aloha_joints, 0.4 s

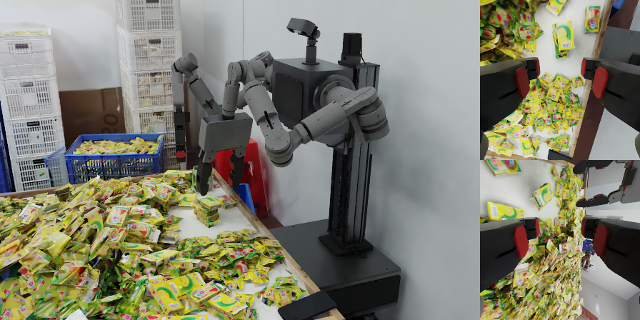R joints 151 -77 -77 -85 -112 -127 48, 488 -153 245, 18 79 -59, 13 58 81, 106. L joints -152 -95 141 -98 -59 116 0, 415 108 180, 6 -24 -97, -99 -11 -3, 106. Camera 903 1675 883, -32 -88 -34, -94 34 0
[-2.658, -1.653, 2.468, -1.718, -1.024, 2.023, -0.005, 1.00, 2.640, -1.343, -1.336, -1.489, -1.956, -2.215, 0.838, 1.00]

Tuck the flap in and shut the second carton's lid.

done
